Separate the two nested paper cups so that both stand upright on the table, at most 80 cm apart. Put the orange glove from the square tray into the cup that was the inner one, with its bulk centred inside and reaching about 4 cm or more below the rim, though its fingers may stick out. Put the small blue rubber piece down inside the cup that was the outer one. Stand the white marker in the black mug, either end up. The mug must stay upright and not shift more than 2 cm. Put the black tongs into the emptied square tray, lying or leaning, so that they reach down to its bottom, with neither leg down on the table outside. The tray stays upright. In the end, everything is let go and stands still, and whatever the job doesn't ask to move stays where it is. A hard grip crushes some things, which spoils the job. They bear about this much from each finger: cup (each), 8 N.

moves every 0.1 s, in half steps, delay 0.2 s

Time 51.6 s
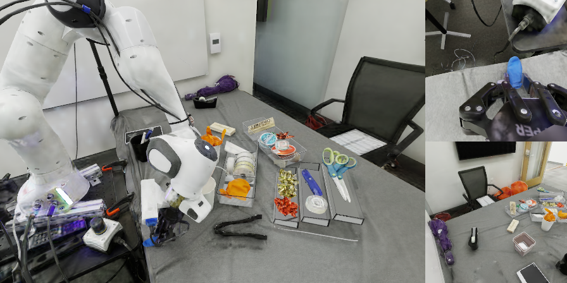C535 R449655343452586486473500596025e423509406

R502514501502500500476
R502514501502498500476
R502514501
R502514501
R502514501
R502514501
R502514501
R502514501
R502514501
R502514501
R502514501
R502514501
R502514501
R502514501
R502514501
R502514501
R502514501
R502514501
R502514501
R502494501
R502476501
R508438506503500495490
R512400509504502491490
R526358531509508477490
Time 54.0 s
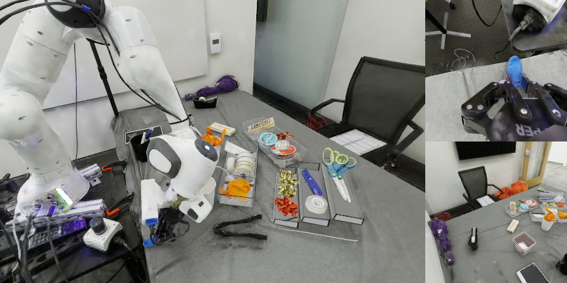C535 R451652342453587486473501596024e420505406

R532330556514514464490
R543332587519520450490
R548348610526522443490
R552390624529522438490
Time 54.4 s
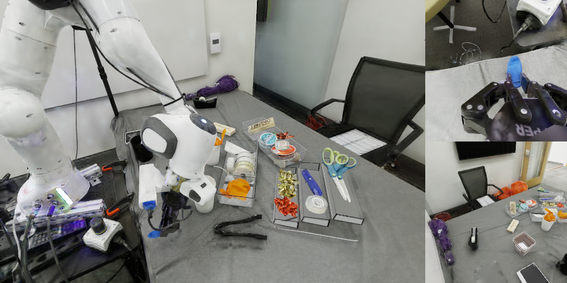C535 R461629343469594486478508597024e404492398

R556428633531522437490e315432262
R569454646534520435490e358466299
R581458643532520433490
R582464621521516442490
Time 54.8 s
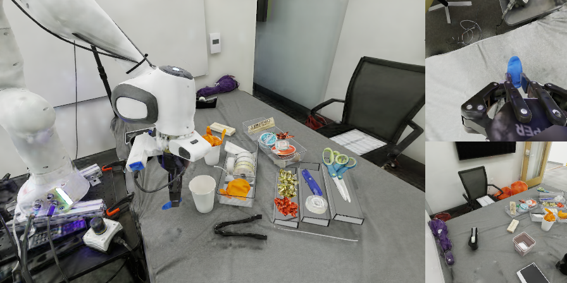C535 R471618355495600492488507599024e385480383

R573474600511514452490
R553490570505510470490
R536502549500506482490
R521506528498504492490
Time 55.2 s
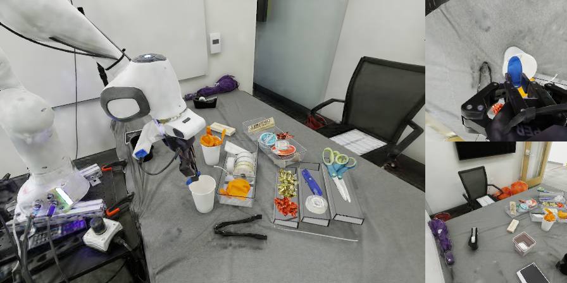C535 R483613371522598502496499600024e378479372

R511508512
R505508503
R504504499
R504502499
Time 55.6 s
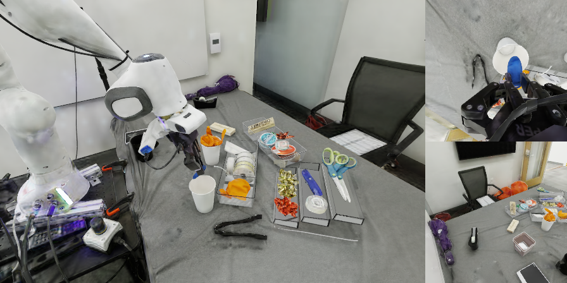C535 R485614375525597501498499600024e380479375

R504502501
R504502501
hold
hold
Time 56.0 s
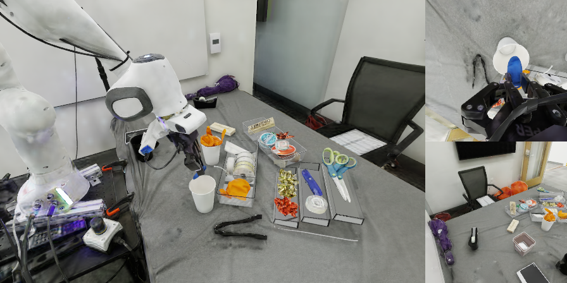C535 R485614375526597501498499600024e380479375

hold
hold
hold
hold
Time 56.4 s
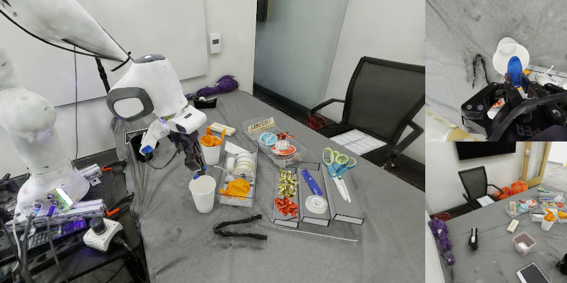C535 R486614375525597500498500600024e381479376

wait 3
R498512500
R499522502
R500534500
R499532496
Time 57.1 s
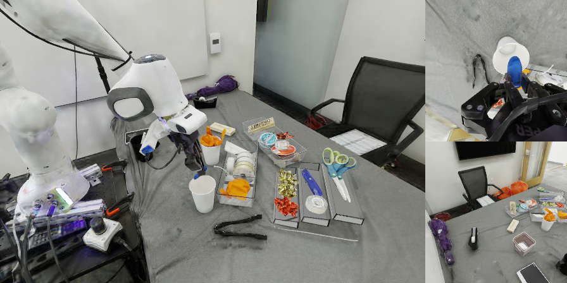C535 R486615376526597503500497600024e382479380

R500542490492496500490
R502552489492496500490
R504562491492494500490
R503568485492494502490
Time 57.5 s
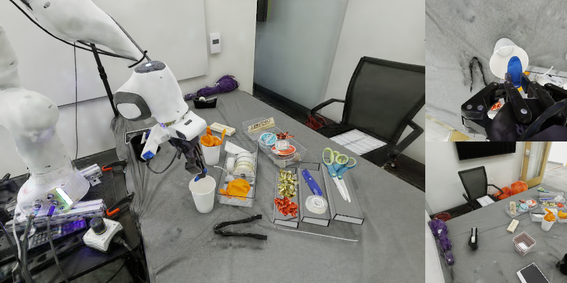C535 R486619377526596503501496600024e387481388

R503568485492494502490
R505562485494496501490
R506558488496496501490
R508548492
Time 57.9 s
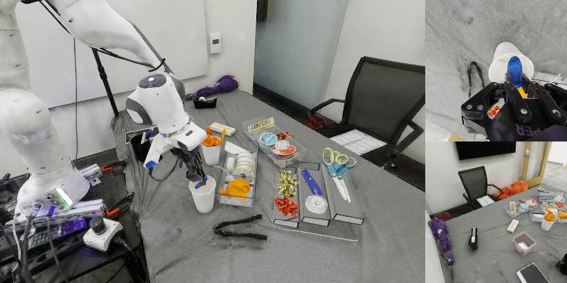C535 R485629376526597501500499600024e395485397

R509542494
R509526494498494500514
R509514494500494498508
R507504496500496498508
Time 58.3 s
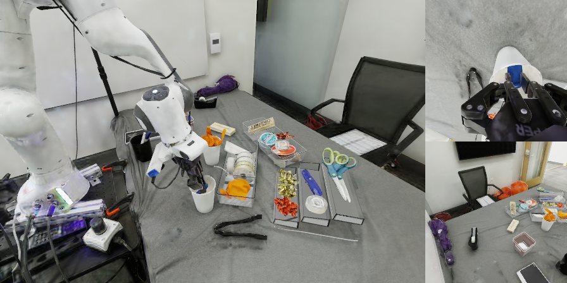C535 R485636375525597500500500600024e401488400

R505498497
R506496499
R504498499
R504498499
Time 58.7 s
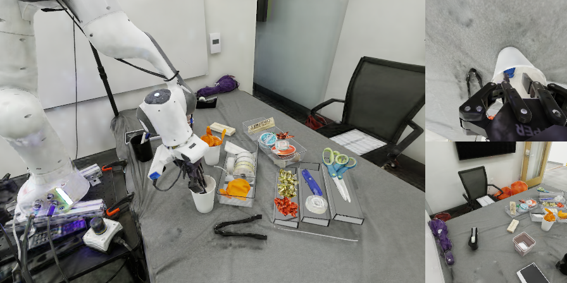C535 R486636375525597500500500600032e403489401

hold
hold
hold
R499496502
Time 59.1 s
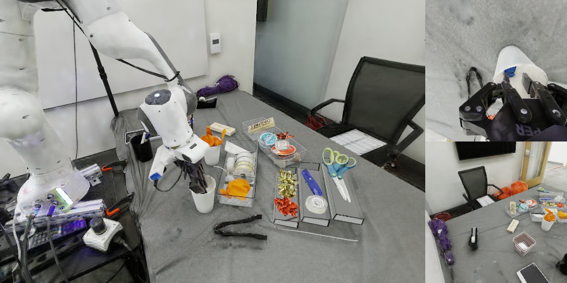C535 R486637375525597500499500600032e403490400

R499496502
R499496502
R499496502
R499496502
R499496502
hold
R496500501
R496500501
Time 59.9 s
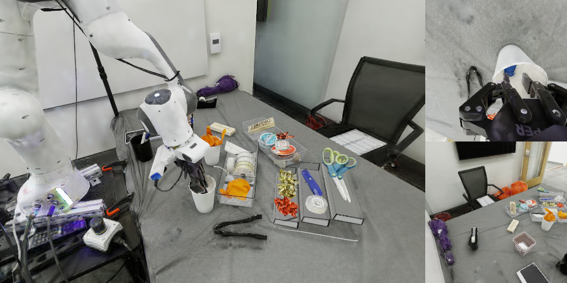C535 R487636375526597500498500600032e403489400

R494502499
R494502499
R496502499
hold
hold
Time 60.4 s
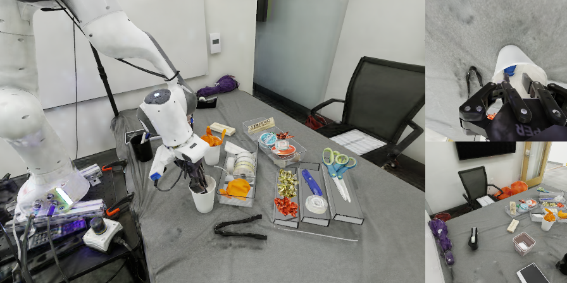C535 R486636375526597500499500600032e403489400

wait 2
R500482500
R500464500
R498436500
R495416505
R503410503505502503500
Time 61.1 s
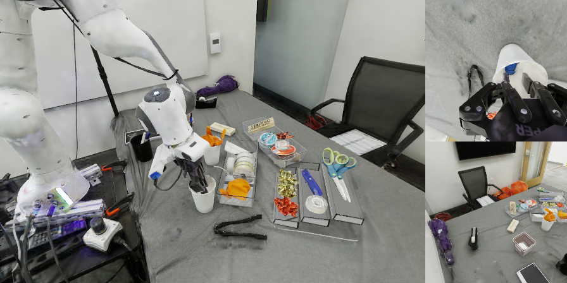C535 R487633373526596499498502600032e400487398

R510414500508502506500
R546422469508502515540
R582426438507502521540
R618446409502504526540
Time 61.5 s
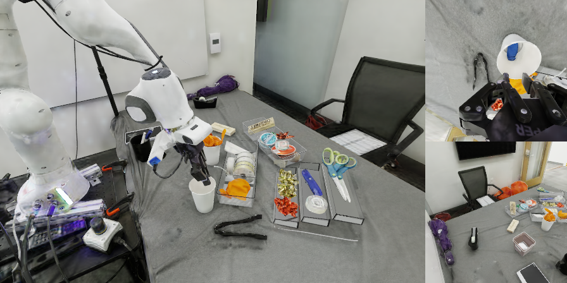C535 R491618372525597502497499600038e393483394

R642468387495502530533
R631540393489500533524
R615608413486498538515
R585652441486496536507
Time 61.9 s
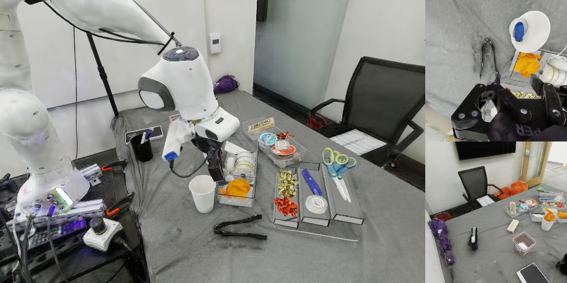C535 R508609358516598506499494600072e403489394

R564666458487496532500
R545638473489498525500
R535598482494498518500
R526554488497498513500e549556497
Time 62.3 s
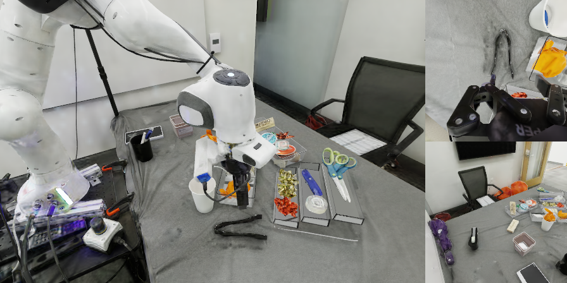C535 R515627352505600501499499600076e418501399

R519526493500498508500
R511512495501500506500
R505508497501500506500
R500510498500500508500
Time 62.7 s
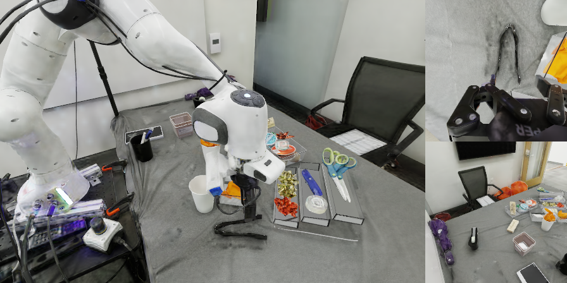C535 R518633351503600500498500600076e425508400

R498512500500500508500
R500512498499500506500
R501510494
R501508494
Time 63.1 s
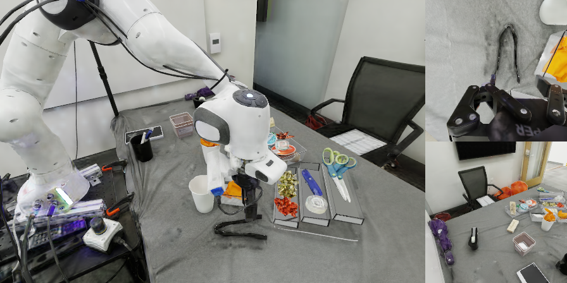C535 R518633352501600502498498600076e426509399

R501506496
hold
hold
hold
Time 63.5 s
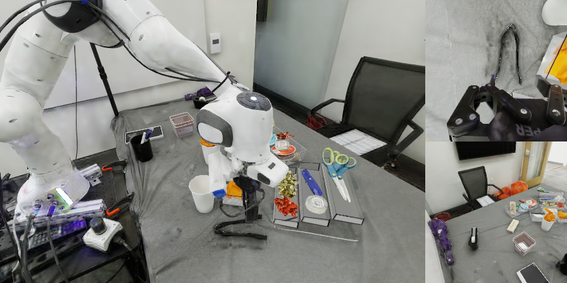C535 R518634351500600500498500600076e426510399

R498496500
R498496500
R498496500
R498496500
R498496500
R498496500
R498496500
R498512500
R500526498
R499552496
R501576494
R506586492
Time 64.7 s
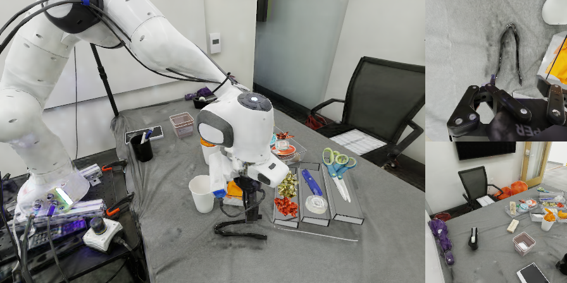C535 R518635351499600501498499600076e427511399

R512588491
R519580492497498495500
R519574493499498494500
R521558493499498494500
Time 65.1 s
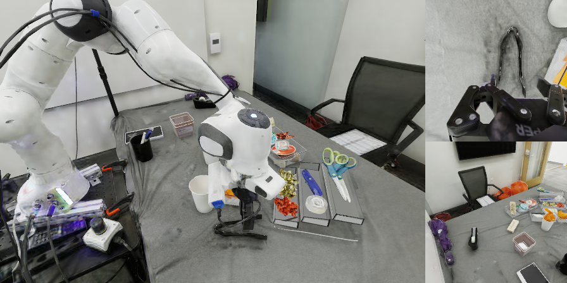C535 R516646351497600501500499600076e431515398

R521546493498498492500
R521534493498496492500
R519530493500496492500
R518524496500496492500
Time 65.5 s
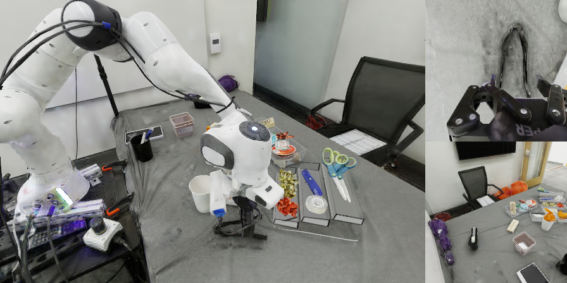C535 R516652351496600500500500600076e433520398

R515520494500498492500
R515516494498498492460
R515514494498498492460
R513514495499498494460
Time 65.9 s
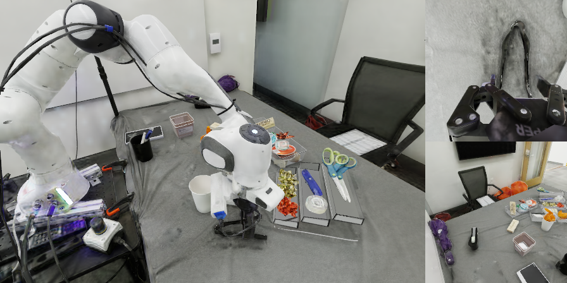C535 R517653351497600501500499600074e434520398

R513516495499498494460
R509514496499498494460
R507512496499498496460
R504510499500498498465
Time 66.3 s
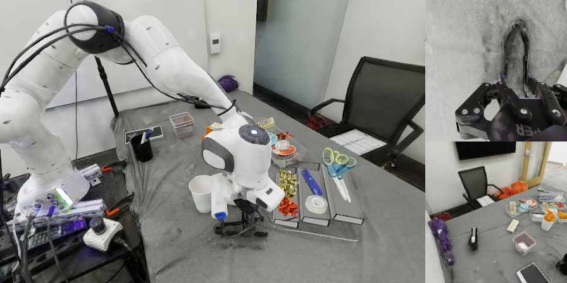C535 R518654350499600500499500600036e434521398

R500506500500498500474
R498504500500500500483
R498504500500500500485
R498504500500500500485
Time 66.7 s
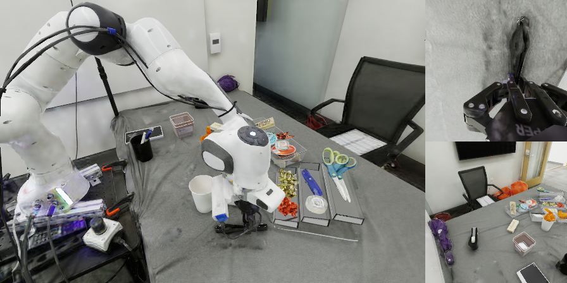C535 R519654350500600500498500600015e434521398

R498504500500500500485
R498504500
R498504500
R498504500
R498504500
R498504500
R498504500
R498504500
R498504500
R498504500
R498504500
R498504500
R498504500
R498504500
R498504500
R498504500
R498504500
R498504500
R494488499
R489472498
R485440497
R481406498
R481366498
R476336504
R468322514503502505490
R462320521505504505490
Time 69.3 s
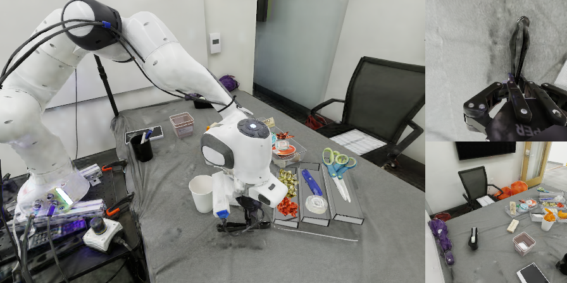C535 R521641348503600498497502600015e430515398

R447324545506512501490
R434328569505518497490
R418342599506524490490e342360490
R406356625507528484490e319360473
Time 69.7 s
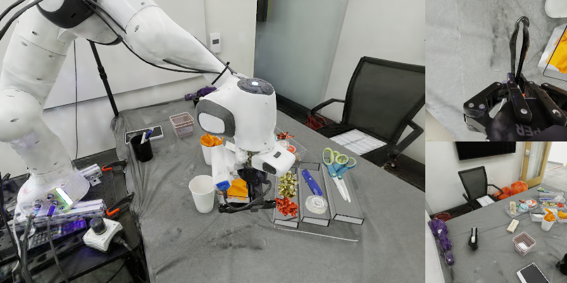C535 R521617351506600497501503600015e418502400

R403384628506530482490
R400412624508528480490
R404444607510526483490
R411464593511522485490
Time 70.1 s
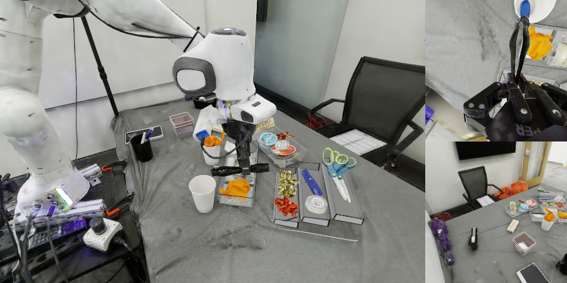C535 R516600366516598492512506599015e402489399

R419478583511520487490
R426482579512520489490
R425484592511522485490
R425484600510524483490
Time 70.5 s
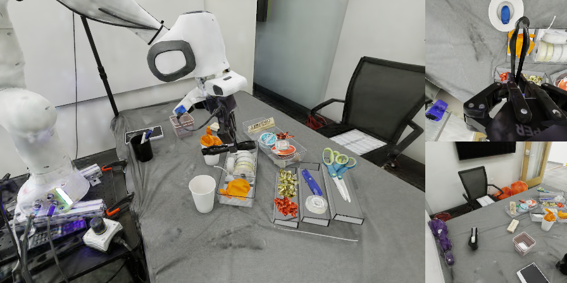C535 R508594379525596488524506597015e386481387

R419482620507528478490
R417482626505530476490
R415484629500534473490
R414488625496538472490
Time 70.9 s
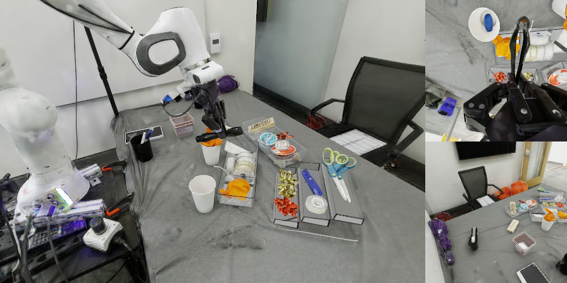C535 R500591398535592485536502593015e378479378

R410494624487542472490
R411496621483546471490
R416498622479546470490
R422498621476548469490
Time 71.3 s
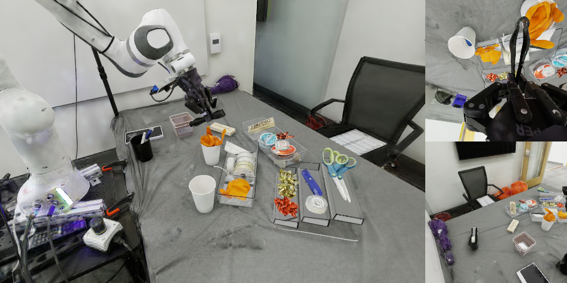C535 R488590422544586474552499585015e375478381

R432502623472548470490
R444502628470546468490
R447508634468546468490
R448512637466546471490
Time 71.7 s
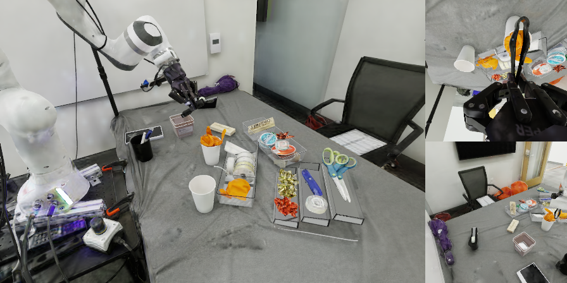C535 R474591444547577457568500574015e376480396

R450516639467546473490
R451518641467546473490
R456522636467542475490e536616687
R459522633468540477490e531634678
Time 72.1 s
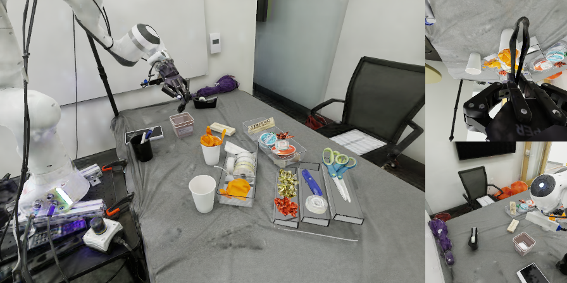C535 R464595464545567441579501562015e380487417

R467522613473534480490
R477518596477530483490
R488506564484522485490
R492492545487518487490
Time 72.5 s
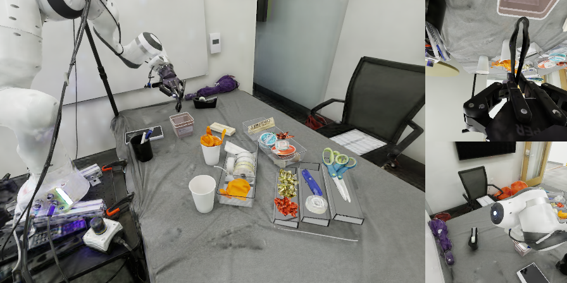C535 R456604485540556427587503550015e384504440

R497476521491514488490
R499464506493512489490
R499458496495510489490
R500456490495508489490
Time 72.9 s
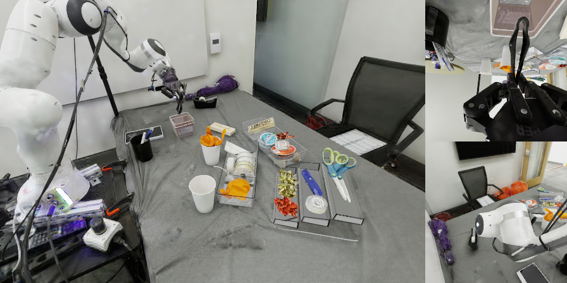C535 R456607490538553425588503547015e385512447

R499458488493508489490
R499460486493508489490
R499466488496506491490
R500476492496504493490
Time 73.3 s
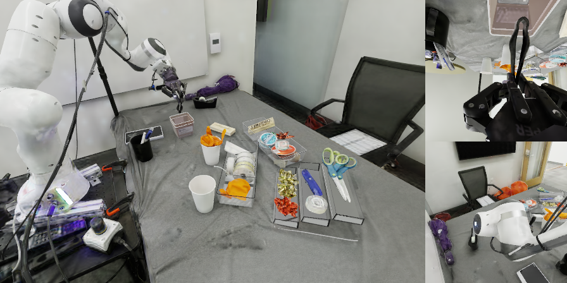C535 R456605490537552423589502545015e385513448

R501484494
R501490496
R501496498
R501498498
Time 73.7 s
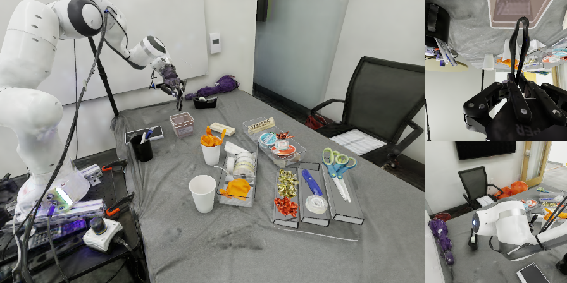C535 R455602489537550422590500543015e384513448

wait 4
R501514498
R502528500
R500554500
R500576502
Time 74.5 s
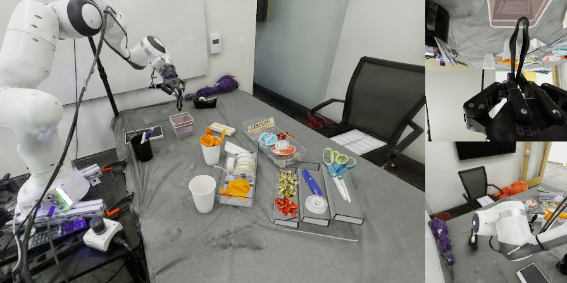C535 R455602489537549421590500543015e384514448

R501596506
R502606508
R502600510
R503592512
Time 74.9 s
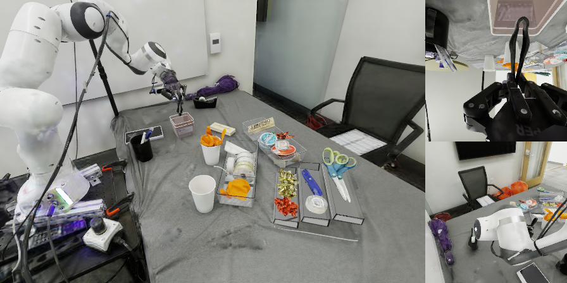C535 R455611488538548421590500543015e385517450

R503576514507498503490
R504562516507500503490
R504550516507500503490
R504544516507500503490
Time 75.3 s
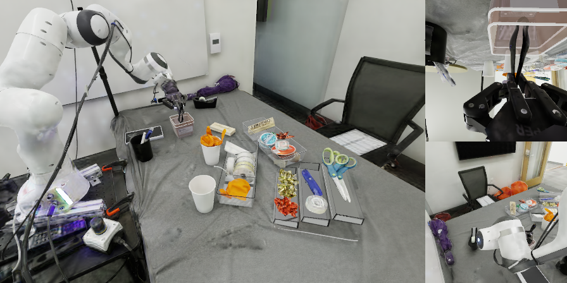C535 R455622487539547421590500544015e385522453

R504538516507500503540
R504532516507500503540
R504528516507502503540
R504524516507502503540
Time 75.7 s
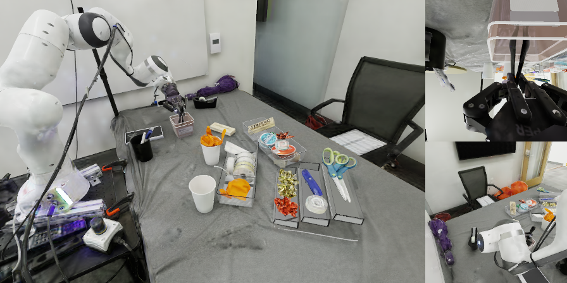C535 R455624488539547421590500544029e386523454

R503524514507502503539
R500522510505502505531
R499518506503502503522
R499510504503502503513
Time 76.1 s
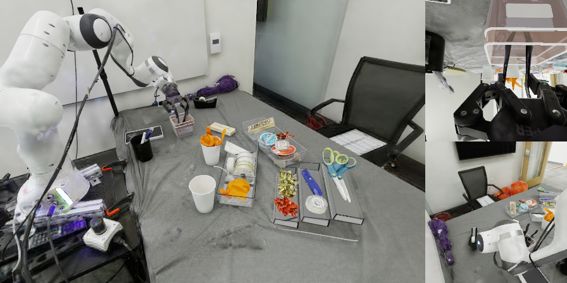C535 R455626489539549422590499545060e386524454

R499504502502500501505
hold
hold
R498496499
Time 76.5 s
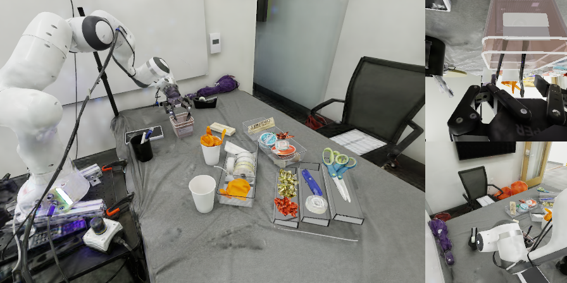C535 R456627490538550422590500544073e387525454

R498496499
R499496496
R499496496
R499496496
R499496496
R499496496
R499496496
R499496496
R499498496
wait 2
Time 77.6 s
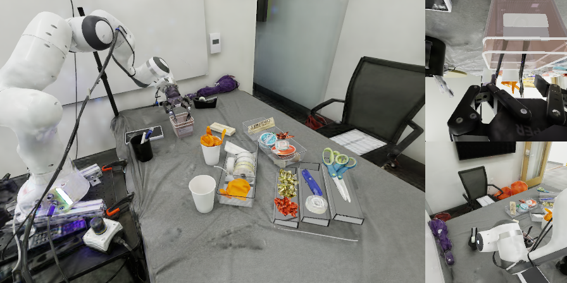C535 R455627489538550422590500544073e387525454

hold
hold
hold
hold
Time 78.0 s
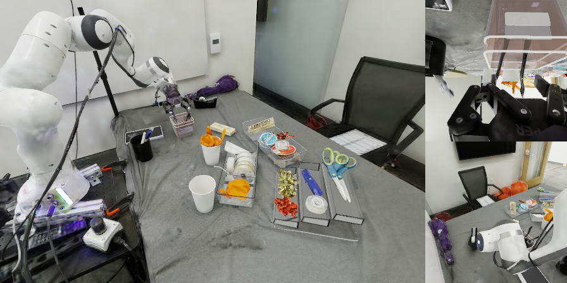C535 R455627489538550422590500544073e387524454

R499486506
R496472509
R492442518
R486416526
R482396529
R480386529494500501500
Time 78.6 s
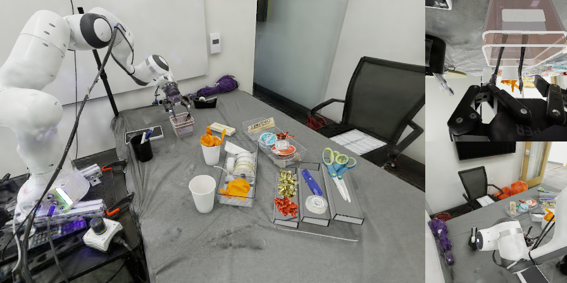C535 R455623491539552424590498544073e386522453

R485380522493500504500
R489380513493500504500
R493388506493500504515
R496396501493500504515
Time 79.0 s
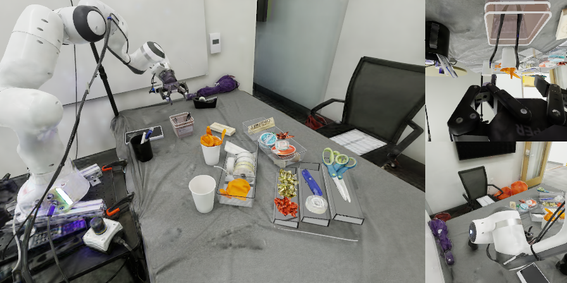C535 R453604495539552424590498544074e383516450

R498418500492500502514
R498438500492500502500
R500462500492500500500
R500478500490498500500
